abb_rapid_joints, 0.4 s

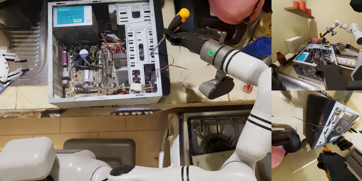R joints 13 25 -93 -57 -27 -80 -26, 412 -363 283, 62 54 -57, -31 83 46, 25. L joints -39 -67 67 103 64 83 -158, 329 59 274, 25 -86 -44, -96 -28 0, 23. Camera 128 -248 928, 17 -1 -98, -3 -100 1
T_ROB_R: MoveAbsJ [13.4,25.0,-92.9,-57.2,-26.8,-80.4,-25.8], vmax, fine, tool0;
T_ROB_R: g_MoveTo 24.8;
T_ROB_L: MoveAbsJ [-38.8,-67.2,67.4,102.7,64.3,82.7,-158.5], vmax, fine, tool0;
T_ROB_L: g_MoveTo 23.5;

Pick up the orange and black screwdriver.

T_ROB_R: MoveAbsJ [-1.0,18.7,-84.4,-69.7,-23.9,-70.2,-23.2], vmax, fine, tool0;
T_ROB_R: g_MoveTo 0.0;
T_ROB_L: g_MoveTo 23.7;
